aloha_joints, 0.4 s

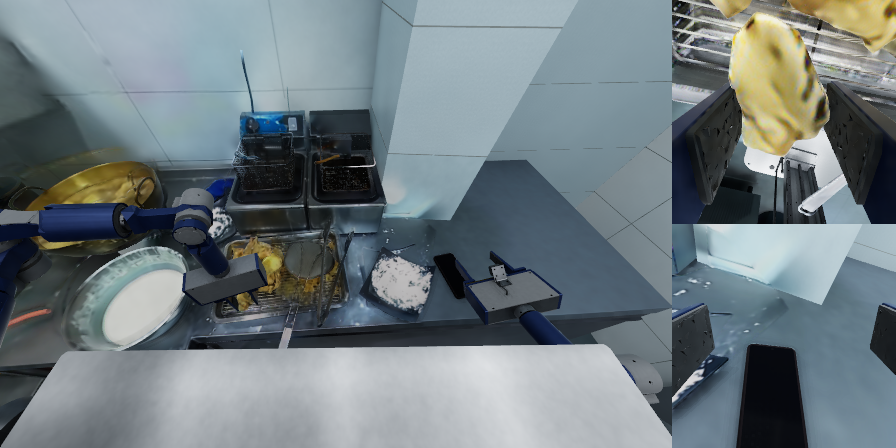R joints -138 68 119 -145 34 35 -13, 440 -391 158, 92 2 -39, 13 -96 26, 86. L joints 3 59 11 -107 96 -79 84, 357 243 104, 0 0 -100, 32 -95 0, 42. Torso joints 670. Base. Head 0 50. Camera 118 1 713, 64 -1 -77, -1 -100 0
[0.045, 1.034, 0.189, -1.872, 1.668, -1.377, 1.468, 0.49, -2.413, 1.186, 2.082, -2.538, 0.589, 0.611, -0.231, 1.00, 0.670, 0.000, 0.000, 0.000, 0.000, 0.870]

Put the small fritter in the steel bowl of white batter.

[0.036, 1.026, 0.182, -1.879, 1.658, -1.386, 1.456, 0.47, -2.413, 1.186, 2.082, -2.538, 0.589, 0.611, -0.231, 1.00, 0.670, 0.000, 0.000, 0.000, 0.000, 0.868]
